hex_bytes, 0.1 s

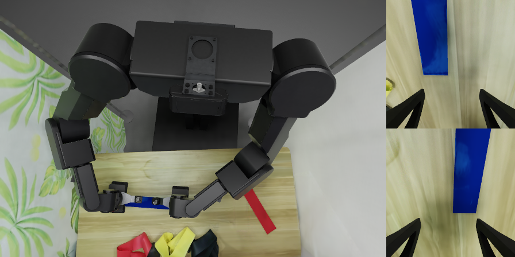R -305 957 -112, 0 100 0, -7 0 -100, 73. L -55 957 -130, 0 100 -1, 7 1 100, 73. Base. Camera 1028, 0 98 19, 100 0 0

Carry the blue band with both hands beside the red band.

80080080080080080041C8008008008008008004378287FA800
